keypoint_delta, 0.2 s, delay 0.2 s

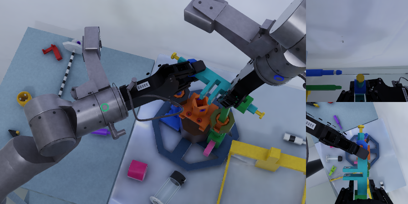R 129 731 342, -23 96 15, 61 3 79, 31. L 75 733 382, 91 3 41, 2 -100 2, 20. Camera 1031, 0 91 41, 100 0 0

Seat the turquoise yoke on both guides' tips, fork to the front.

R500500500504501504499500497 L500500500500520500501480500
